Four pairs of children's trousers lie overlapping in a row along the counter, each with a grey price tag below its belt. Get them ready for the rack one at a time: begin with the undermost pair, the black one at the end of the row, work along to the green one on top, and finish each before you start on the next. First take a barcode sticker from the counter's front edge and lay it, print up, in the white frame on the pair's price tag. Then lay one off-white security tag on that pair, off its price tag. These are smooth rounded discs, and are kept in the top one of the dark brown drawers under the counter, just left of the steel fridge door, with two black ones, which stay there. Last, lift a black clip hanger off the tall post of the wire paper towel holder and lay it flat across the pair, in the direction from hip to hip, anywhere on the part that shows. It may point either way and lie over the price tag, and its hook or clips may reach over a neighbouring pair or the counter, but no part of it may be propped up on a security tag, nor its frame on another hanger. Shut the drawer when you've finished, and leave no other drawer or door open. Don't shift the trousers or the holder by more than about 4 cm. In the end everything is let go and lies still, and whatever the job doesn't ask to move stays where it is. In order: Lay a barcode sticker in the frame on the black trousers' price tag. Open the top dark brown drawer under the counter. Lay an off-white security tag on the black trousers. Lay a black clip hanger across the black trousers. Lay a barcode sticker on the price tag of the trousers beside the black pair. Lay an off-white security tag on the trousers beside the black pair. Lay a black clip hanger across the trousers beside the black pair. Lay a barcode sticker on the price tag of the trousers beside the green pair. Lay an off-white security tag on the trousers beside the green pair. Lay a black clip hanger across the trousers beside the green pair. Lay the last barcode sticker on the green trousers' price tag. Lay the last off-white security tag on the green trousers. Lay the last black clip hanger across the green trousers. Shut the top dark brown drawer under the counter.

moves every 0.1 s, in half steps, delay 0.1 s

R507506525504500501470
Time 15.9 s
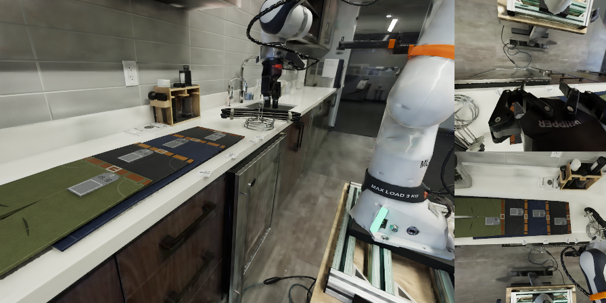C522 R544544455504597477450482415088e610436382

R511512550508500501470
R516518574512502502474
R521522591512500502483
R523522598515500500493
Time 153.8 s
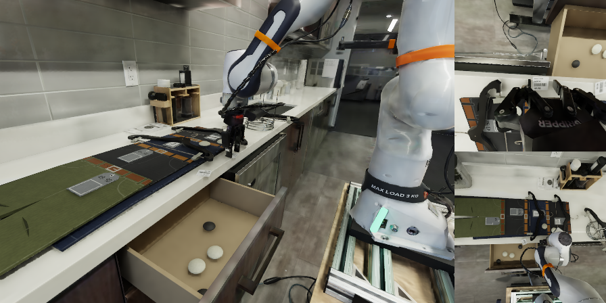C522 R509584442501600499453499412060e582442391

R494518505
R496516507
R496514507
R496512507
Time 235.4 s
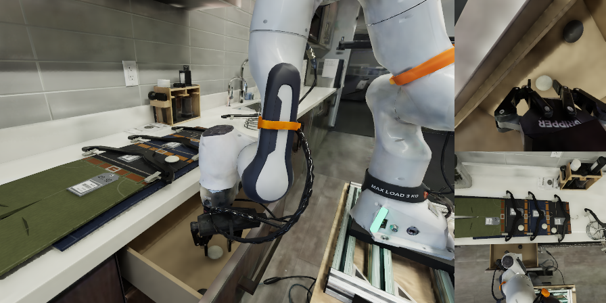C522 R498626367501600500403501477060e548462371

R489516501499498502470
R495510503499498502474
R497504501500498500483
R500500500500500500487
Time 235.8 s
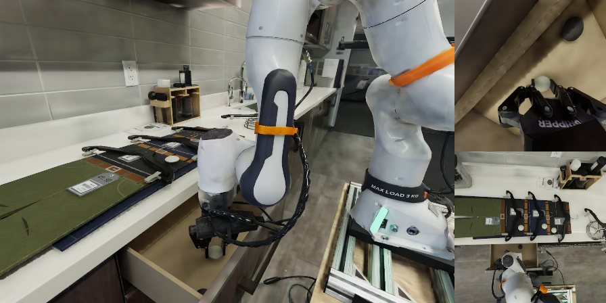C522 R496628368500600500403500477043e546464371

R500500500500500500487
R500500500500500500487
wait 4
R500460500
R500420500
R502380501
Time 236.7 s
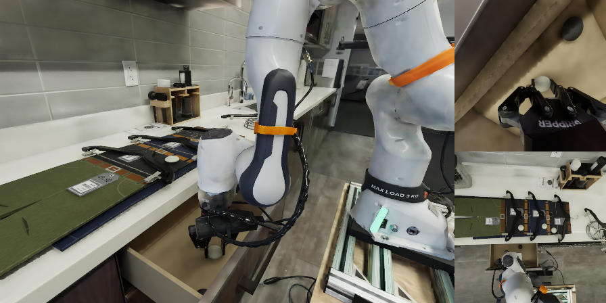C522 R495627368499600500403499476043e547463372

R511348499
R521332498
R532326500
R539330498
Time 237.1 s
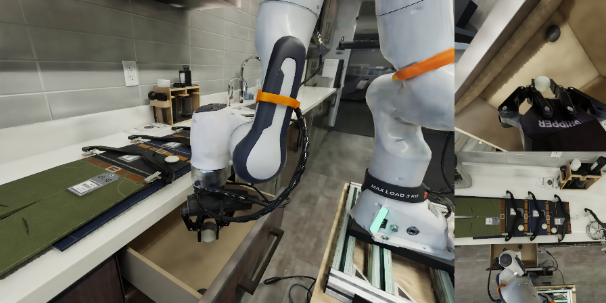C522 R491611368498600500403498476043e558454373

R543334497
R539340496
R535344496
R518350497
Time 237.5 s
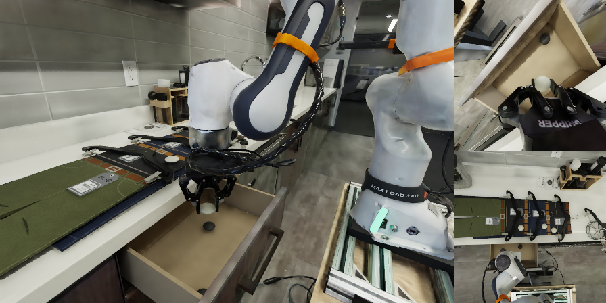C522 R491589368499600500403499476043e575443374

R503354499
R503394499
R507434498
R516470497
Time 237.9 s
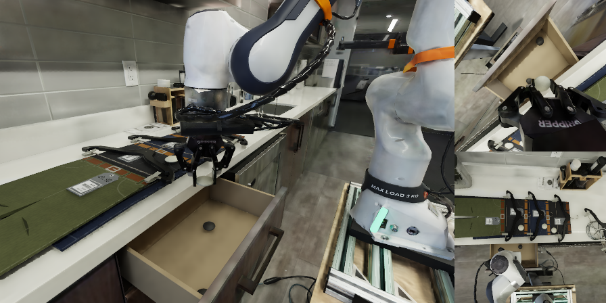C522 R489571368498600500403498476043e588439375

R520490498
R516494497
R511492497
R506492500
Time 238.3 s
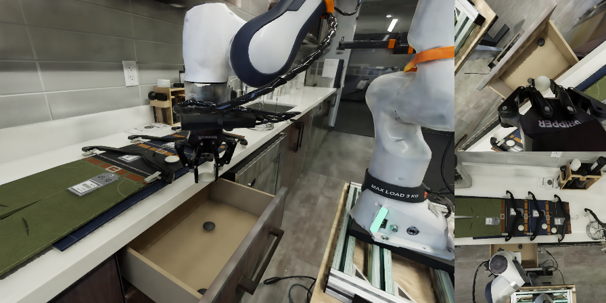C522 R490569368500600500403500476043e589438375

R504492501
R503496503
hold
R504502501
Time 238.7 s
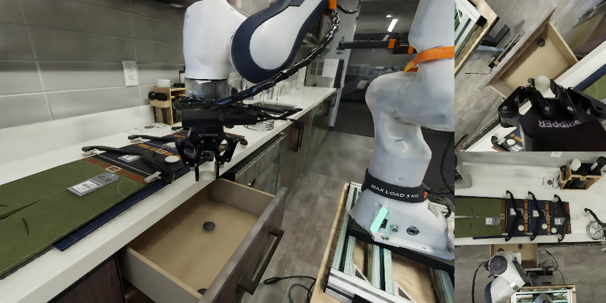C522 R491568368500600500403500476043e590438375

R504504501
R503504499
hold
hold
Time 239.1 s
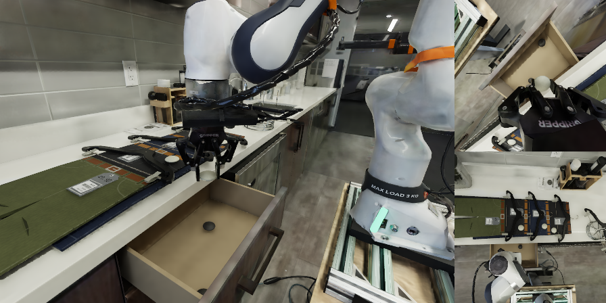C522 R491568368500600500403500476043e591438375

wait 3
R470496503499488502490
R440492504499476502490
R412488507499466502490
R393490508500460500490
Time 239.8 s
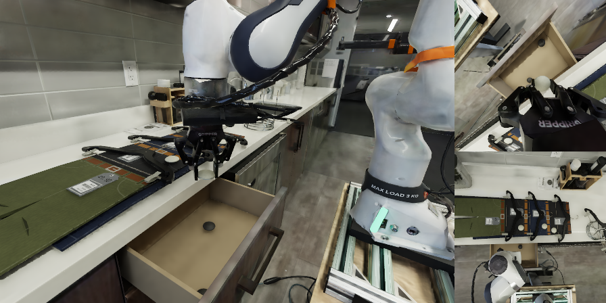C522 R489567368499600500404499471043e590438375

R386496508501458496490
R386502510502458494490
R384504509500456494490
R383504511500456494490
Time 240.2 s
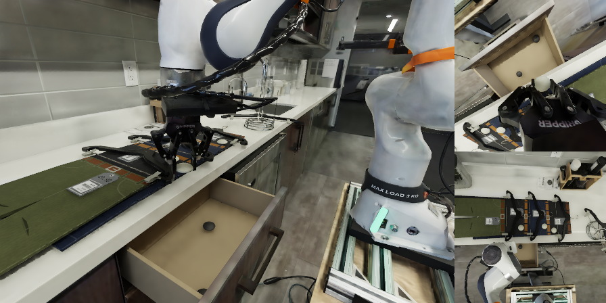C522 R475563369497600500412497452043e582440375

R384504514500456494490
R384504514500456494490
R385504512500456494490
R384504509500456494490
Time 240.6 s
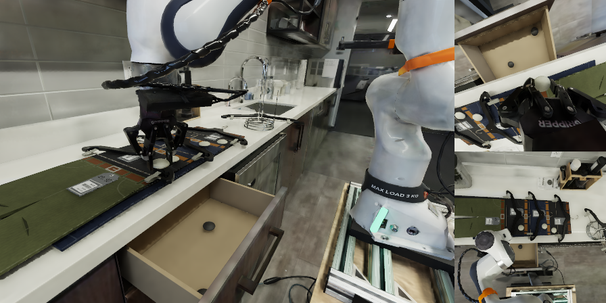C522 R461562370497600500424498435043e571445374

R382506508500456494490
R382510508500454494490
R399538508500462494490
R413566508500472494490
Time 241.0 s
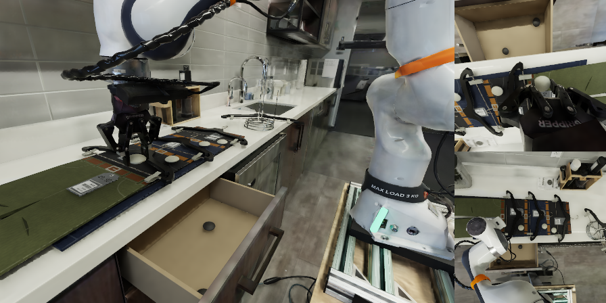C522 R447560371498600501439499420043e561451374

R441594508500482494490
R460608506499488496490
R470592507499492497490
R475570507
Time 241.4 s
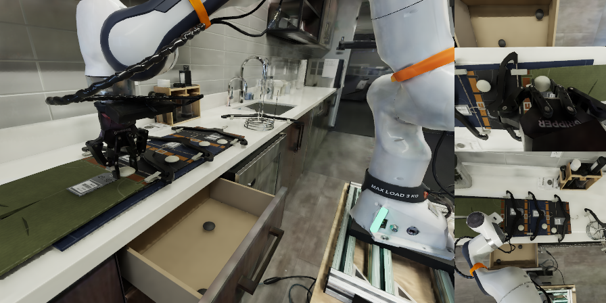C522 R441570371500600501446500416043e552457374

R477542505
R477522505
R478514503
R480512504
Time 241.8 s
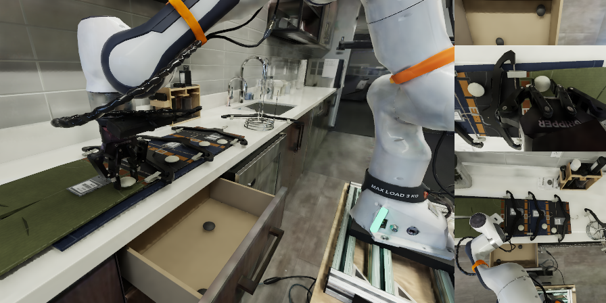C522 R440575371500600501447501415043e550460374

R482514505
R484516505
R485516508500498500514
R487514506500498500514
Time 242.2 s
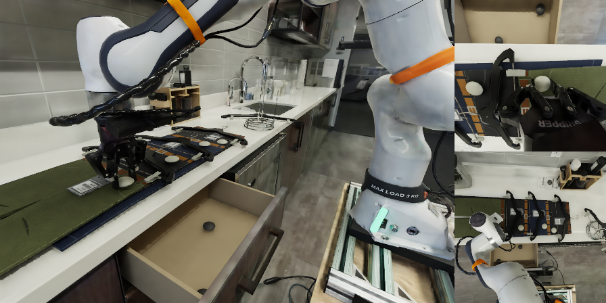C522 R439576371500600500447500415043e549461374

R491508503500500500514
R496502501502500501506
hold
R502496501
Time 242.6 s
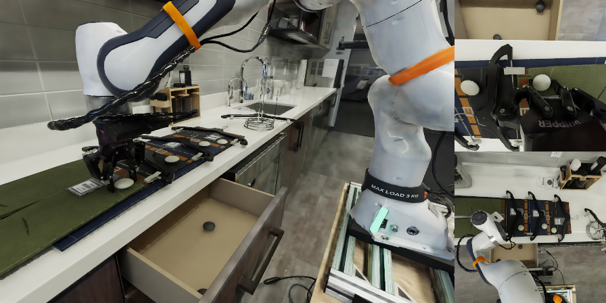C522 R438578372500600499448499415057e547463375

R504496501
R504498501
R504498501
R504498501
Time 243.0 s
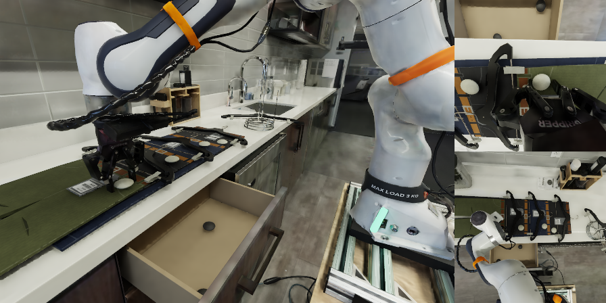C522 R437577372500600500448500414057e547462375

R504498499
R506464502
R506430502
R512402510
R521386519
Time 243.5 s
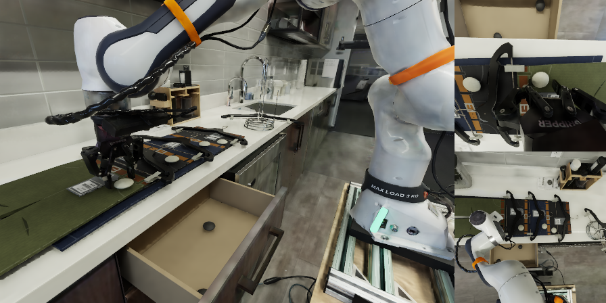C522 R437574372498600500448499414057e549461375

R524414518
R522448516
R520482510
R518500508500500494500
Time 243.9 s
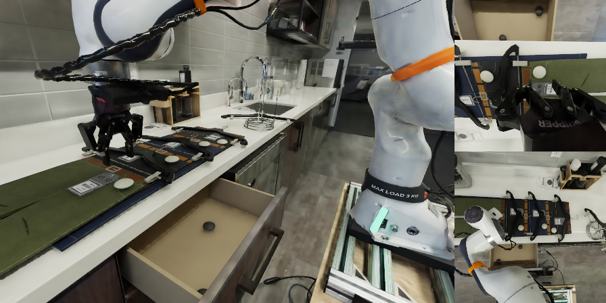C522 R437561374498600500448499415057e553457376

R515506507
R510504503
R504500501
hold
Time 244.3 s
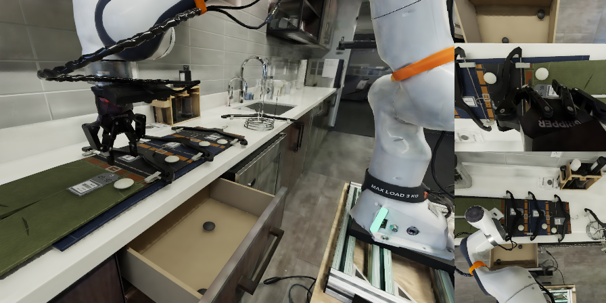C522 R439561374500600501447501415057e554456376

hold
hold
R519496521499498502489
R539494542499498502489
R556490560501498504493
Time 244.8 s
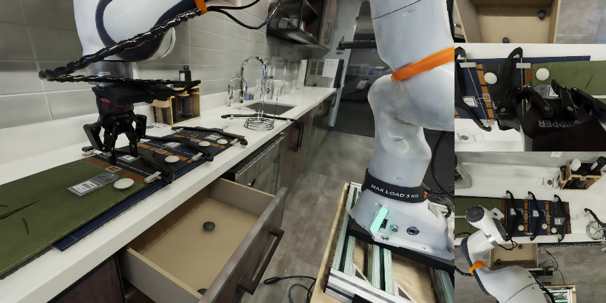C522 R440561376501600501448501415049e554456376

R566486569500498506500
R570484569501498509500
R572486565501498511500
R572486563501496511500
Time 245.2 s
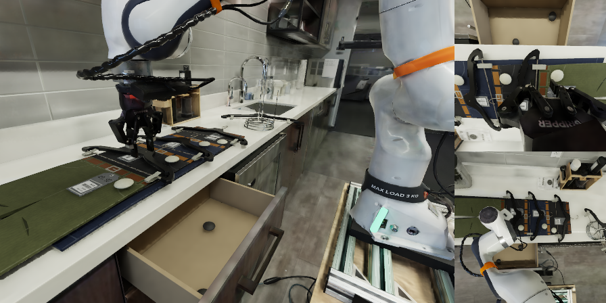C522 R449560387501600502448502415046e561451379

R572488563501496511500
R572488563501498511500
R570488564503498511500
R568486564503498511500
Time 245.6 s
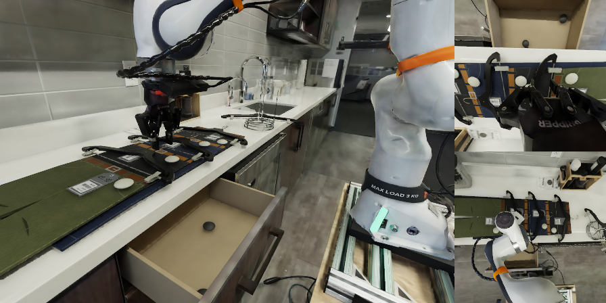C522 R459559397498600502449501414046e569446381

R568486564503498511500
R568486564503496509500
R565486565503496509500
R565486567503496511500
